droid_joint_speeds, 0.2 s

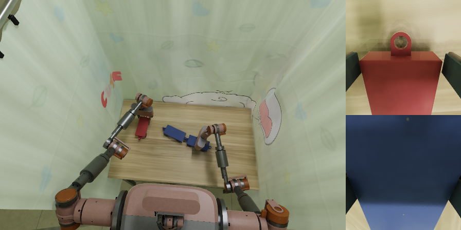R joints 128 -96 -102 -69 11 102 122, 471 -145 36, 4 15 -99, -96 27 0, 72. L joints -137 -99 121 -42 -16 87 -21, 627 245 50, -1 0 -100, -10 -99 0, 78. Camera 24 -4 1399, 43 3 -90, 8 -100 1

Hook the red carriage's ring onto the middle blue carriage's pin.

[0.00, 0.00, 0.00, 0.00, 0.00, 0.00, 0.00, 0.30, 0.00, -0.01, 0.01, 0.07, 0.00, -0.07, 0.00, 0.05]
